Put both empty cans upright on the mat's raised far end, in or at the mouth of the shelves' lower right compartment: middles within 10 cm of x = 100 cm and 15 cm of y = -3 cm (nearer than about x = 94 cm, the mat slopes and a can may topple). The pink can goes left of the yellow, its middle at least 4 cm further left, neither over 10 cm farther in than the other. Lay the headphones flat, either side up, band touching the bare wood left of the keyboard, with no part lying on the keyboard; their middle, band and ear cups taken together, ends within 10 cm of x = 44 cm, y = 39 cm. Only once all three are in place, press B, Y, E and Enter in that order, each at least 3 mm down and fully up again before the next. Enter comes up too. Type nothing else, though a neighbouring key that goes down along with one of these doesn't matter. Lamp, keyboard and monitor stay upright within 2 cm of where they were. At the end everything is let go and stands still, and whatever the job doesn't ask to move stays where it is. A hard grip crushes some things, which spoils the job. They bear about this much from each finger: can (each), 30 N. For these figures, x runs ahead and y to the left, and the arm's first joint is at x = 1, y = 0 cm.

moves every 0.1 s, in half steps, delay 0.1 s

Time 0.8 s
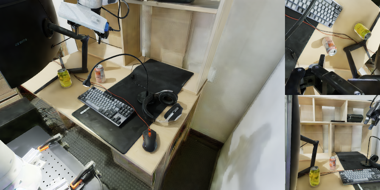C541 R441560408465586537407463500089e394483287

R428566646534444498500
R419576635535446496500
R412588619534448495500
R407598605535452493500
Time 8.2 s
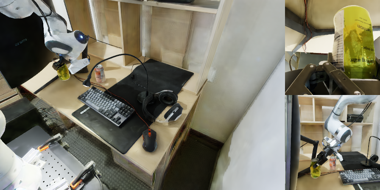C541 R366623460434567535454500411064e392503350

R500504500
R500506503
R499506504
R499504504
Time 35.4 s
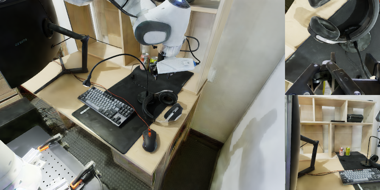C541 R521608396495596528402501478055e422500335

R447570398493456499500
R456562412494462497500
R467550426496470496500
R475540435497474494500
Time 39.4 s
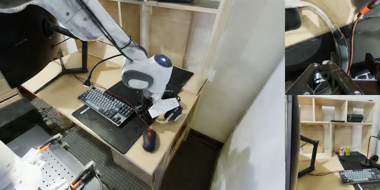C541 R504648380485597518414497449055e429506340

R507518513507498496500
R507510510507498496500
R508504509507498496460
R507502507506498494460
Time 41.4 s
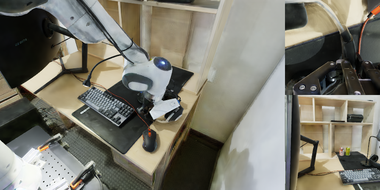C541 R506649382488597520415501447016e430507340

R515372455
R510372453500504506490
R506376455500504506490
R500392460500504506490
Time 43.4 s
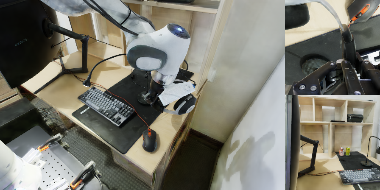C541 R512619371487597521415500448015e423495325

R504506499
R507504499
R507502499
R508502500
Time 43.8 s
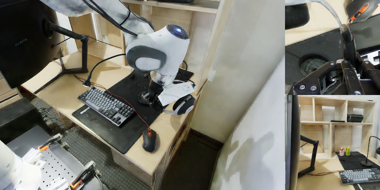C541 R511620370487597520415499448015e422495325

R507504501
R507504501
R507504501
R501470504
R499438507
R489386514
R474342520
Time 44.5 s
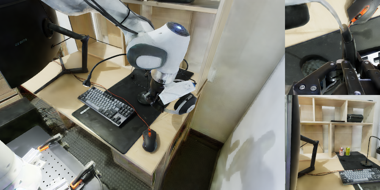C541 R513616370489598518415500447015e421493323

R456310524506498503490
R443298525507496504490
R428304529507492504490
R416316534504490504490
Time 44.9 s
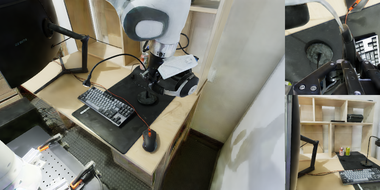C541 R509593374489598519416501446015e414488315

R401338544501484504490
R388354554500480503490
R382382560500476503490
R379402562500474503490
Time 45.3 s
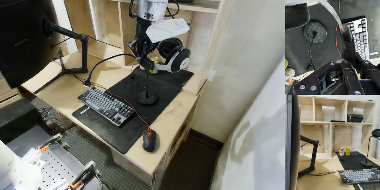C541 R497569381486597519420501440015e407485305

R385428557499474501490
R393446551499474501490
R406462541499476501490
R415470536499478501490
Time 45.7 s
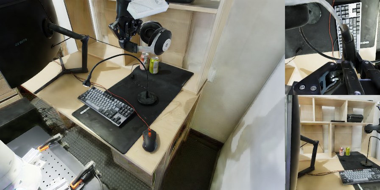C541 R479559392484597517430501429015e402484300

R422478532499480501490
R420482530499480501490
R398490541499474501490
R372498552499468501490
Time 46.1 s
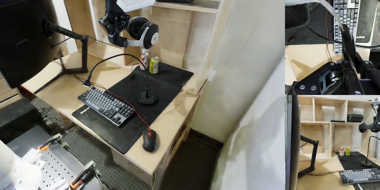C541 R470557398482597515436501423015e401483300

R348516559499466499490
R332530560499464499490
R333550555499470496490
R340566551500474494490
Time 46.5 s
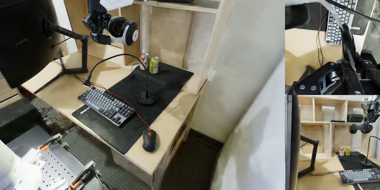C541 R446561409480597510452499412015e398483301

R350582541500478494490
R357594534501482493490
R364604527501486493490
R368614525501490493490
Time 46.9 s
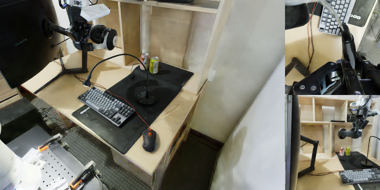C541 R424575417482598506462499407015e396483303

R375622521499492493490
R380630520499494493490
R382634520499496493490
R385638520499498493490
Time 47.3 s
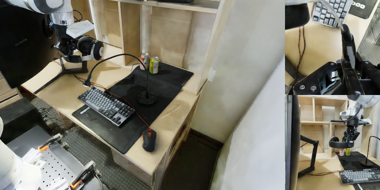C541 R405594420485599505466499406015e394484308

R387638519499500493490
R388638520499500493490
R394632520499500493490
R401626519499498493490
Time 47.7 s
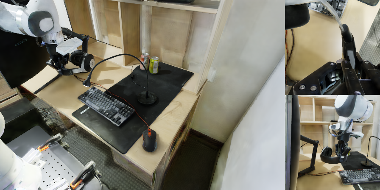C541 R389612422489599504467500405015e391486318

R412614519499498493490
R422606518497500494490
R436592518
R446584519500500497490
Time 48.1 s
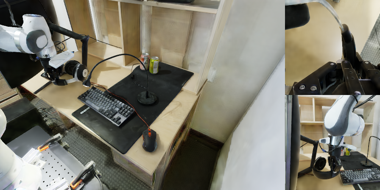C541 R376630423492600502469499405015e388490331

R463578519
R474576517
R484568513
R491562511
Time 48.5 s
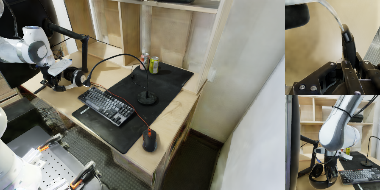C541 R370642424493600502469500405015e386495340

R493548510
R493536510
R494530506
R496528504
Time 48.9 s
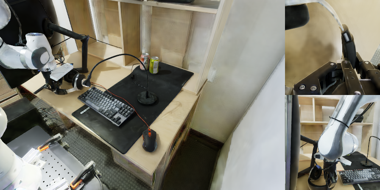C541 R369648425493600502469500405015e385499345

R497522503
R499518501
R499514501
R499512501
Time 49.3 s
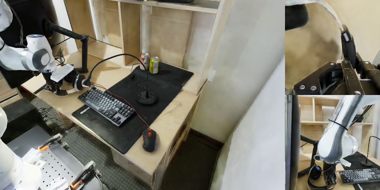C541 R369650425493600503469500405015e385500347

R500510500
R500508500
R501506499
R503504497
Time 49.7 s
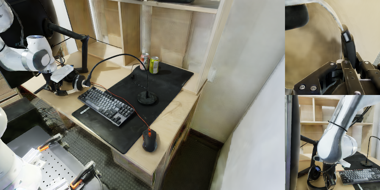C541 R369651426493600503469500405015e385500347

R503502497
R503502497
R503502497
R503502497
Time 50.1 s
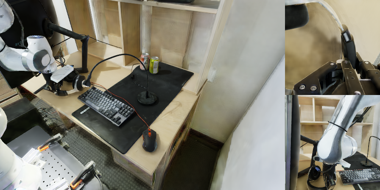C541 R369651426493600503469500405015e385501347

R503502497
R501502496
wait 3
R500500497499500499535
R500500497499500499535
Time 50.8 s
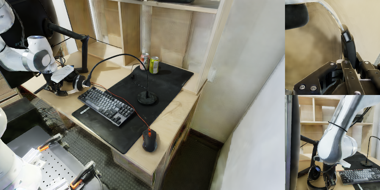C541 R369651426493600502468500405016e386501348

R500498497499500499534
R499496499500498500525
R499494501500498500517
R499494501500498500508
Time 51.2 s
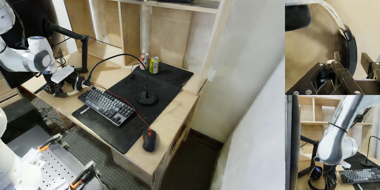C541 R369652425493600502468500405051e386501348

R500464500
R501436499
R504414496
R507398493497496500500
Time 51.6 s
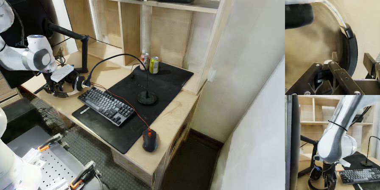C541 R369649426493600502468500405051e386500346

R509408492494492500460
R510422490490486501460
R511450492487478504460
R511472494483472505463
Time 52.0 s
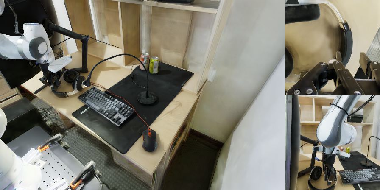C541 R370636426493600498472497404029e387495339

R526490492477464508472
R537502489474458511481
R562508484469452514491
R584514480466448517500
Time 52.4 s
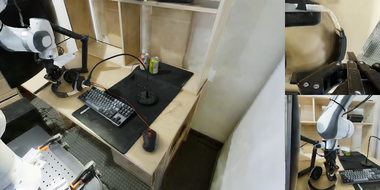C541 R376634424492599487487486402000e389495340

R604516474463446517500
R613514470464444518500
R619514467464444518500
R622512464463444519500
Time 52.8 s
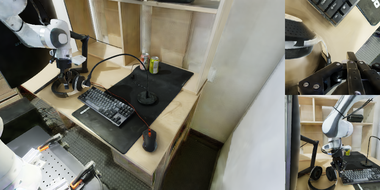C541 R395635417493593465516466407000e396500346

R619510464464446518500
R613510467464448518500
R602508473469452517500
R591508475472456517500
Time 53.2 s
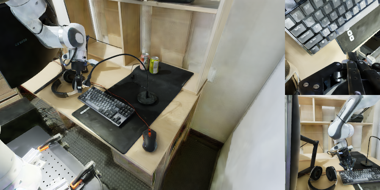C541 R413636410498586449538453420000e401504351

R574506481476464515500
R562506484479468515500
R545504489483474514500
R535502493486478511500
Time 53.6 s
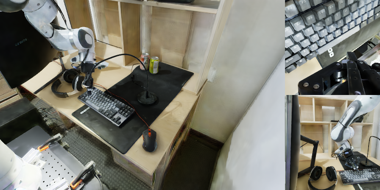C541 R428637406505579439553446435000e405509355

R518502499490486510500
R504500501493490510500
R496500504496494510500
R493500504497494508500
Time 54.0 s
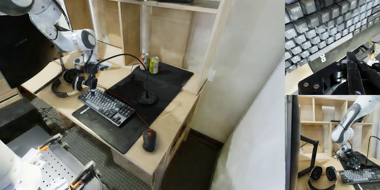C541 R431637405507577436556444439000e406511356

R493500504497496508500
R491500503497496508500
R493502504499496507500
R491502503
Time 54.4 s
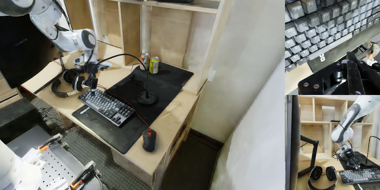C541 R431637405507576436559445441000e406511357

R491502503
R492500500
R492500500
R493500501
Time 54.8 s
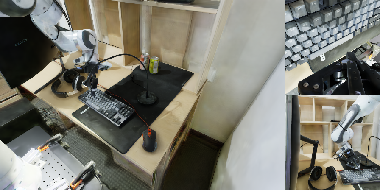C541 R431637405506576436560446441000e406512357

R496498501
R497498500
hold
hold
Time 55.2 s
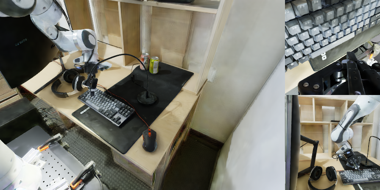C541 R430637406506576436560446441000e406512358

hold
R500512500
R500524500
R500536500
R499548501
R500550506
R501550510
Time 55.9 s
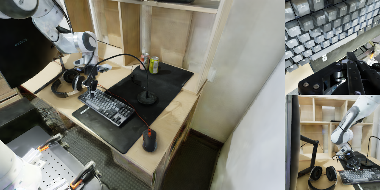C541 R429641404505575434561445442000e406514359

R503542511
R504536513
R504532513504502496500
R504532513504502496500
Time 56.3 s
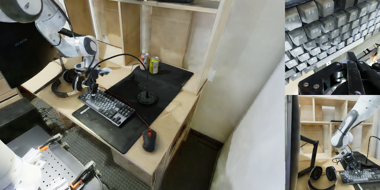C541 R429646404505575434561445443000e407516361

R504532510504502496500
R504534510504502496500
R504534510504502496500
R506534511506502494500
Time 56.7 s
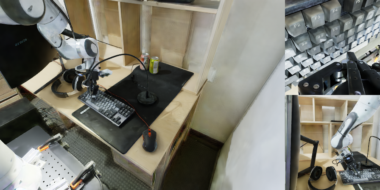C541 R429648404505575434561445443000e407518362

R506532511506502494500
R506530511506502494500
R507530510506502494500
R507532510506502494500
